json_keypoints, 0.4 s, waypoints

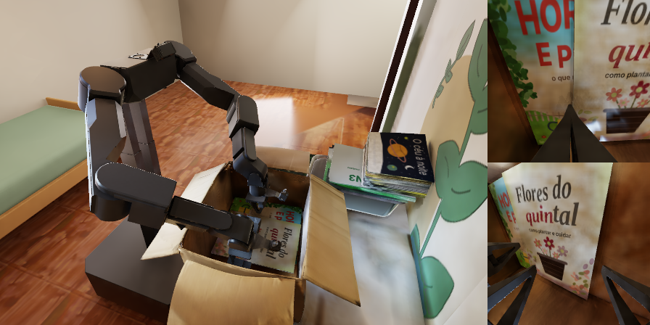R 497 -273 75, -3 46 -89, 6 -89 -46, 100. L 476 -94 52, 6 -2 -100, 6 -100 2, 0. Camera 682 -800 768, -29 77 -56, 94 35 0
{"right": {"points": [500.6, -328.3, 181.4, 493.1, -220.3, 102.2, 500.4, -326.3, 47.3]}, "left": {"points": [468.9, -91.8, 172.1, 476.5, -104.0, 52.5, 475.3, -84.0, 52.1]}}

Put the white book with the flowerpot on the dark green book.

{"right": {"points": [502.7, -321.5, 153.2, 493.8, -213.3, 74.6, 502.5, -318.6, 19.2]}, "left": {"points": [470.8, -90.3, 158.0, 479.7, -101.9, 38.5, 478.3, -82.0, 38.1]}}
